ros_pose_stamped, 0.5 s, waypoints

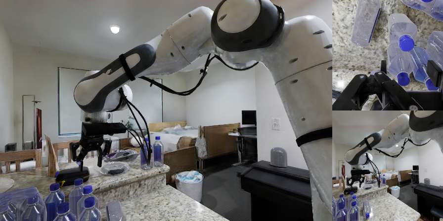R 651 192 249, 16 2 -99, -1 100 2, 62. Camera 30 413 444, 71 -70 1, -70 -71 -2
pose: {position: {x: 0.6506, y: 0.1921, z: 0.2487}, orientation: {x: -0.002, y: 0.997, z: 0.010, w: 0.082}}
gripper: {position: 0.0622}

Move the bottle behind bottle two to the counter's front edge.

pose: {position: {x: 0.6449, y: 0.2049, z: 0.1713}, orientation: {x: 0.005, y: 0.995, z: -0.001, w: 0.102}}
gripper: {position: 0.0618}
